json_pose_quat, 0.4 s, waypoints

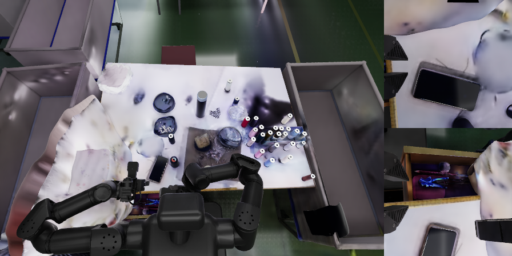R 170 81 289, 4 47 -88, 100 -7 0, 40. L 238 218 335, 22 -2 -98, -9 -100 0, 20. Camera 64 -36 1487, 39 -2 -92, -4 -100 1
{"right": {"position": [0.170, 0.081, 0.289], "rotation": [0.165, -0.711, -0.660, -0.179], "gripper": 0.040}, "left": {"position": [0.238, 0.218, 0.335], "rotation": [0.006, 0.993, -0.043, 0.109], "gripper": 0.020}}

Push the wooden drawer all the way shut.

{"right": {"position": [0.196, 0.026, 0.315], "rotation": [0.167, -0.726, -0.639, -0.192], "gripper": 0.045}, "left": {"position": [0.180, 0.209, 0.301], "rotation": [0.002, 0.998, -0.017, 0.063], "gripper": 0.009}}
